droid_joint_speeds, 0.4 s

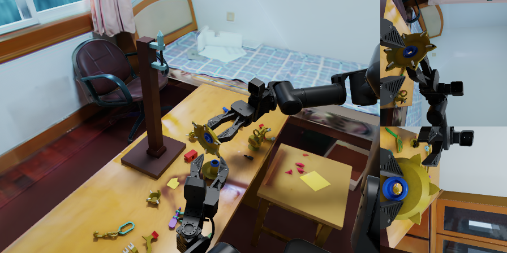R joints -24 -54 41 -103 -45 -3 38, 478 -43 175, 29 94 -17, 96 -27 9, 42. L joints 4 28 -2 -112 28 8 -57, 415 72 187, 36 -93 1, -93 -36 -2, 48. Camera 149 592 760, 43 -66 -61, -84 -55 0

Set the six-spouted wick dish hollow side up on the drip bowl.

[0.12, 0.11, -0.02, 0.02, -0.04, -0.15, -0.10, 1.00, 0.00, 0.00, 0.00, 0.00, 0.00, 0.00, 0.00, 0.56]
